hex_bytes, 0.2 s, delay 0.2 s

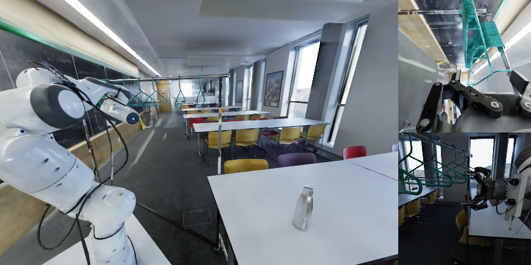R -573 85 955, -65 -10 76, 10 -99 -4, 88. Camera 732, -1 28 96, 100 3 0

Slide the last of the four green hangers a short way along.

8057FA7FE8017F37FE000
